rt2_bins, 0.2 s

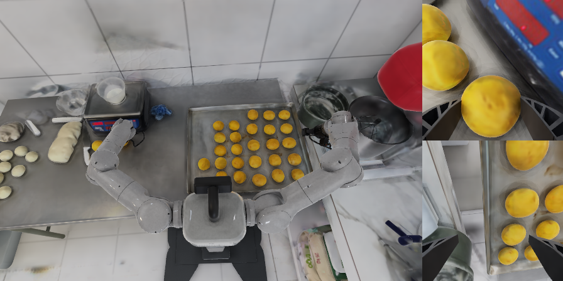R 451 -544 134, 34 14 -93, -1 99 15, 89. L 514 549 18, 25 40 -88, 85 -53 0, 73. Camera -164 -6 1200, 49 1 -87, -3 -100 -2

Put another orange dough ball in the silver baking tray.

0 128 128 128 128 128 128 1 127 128 137 128 129 128 55
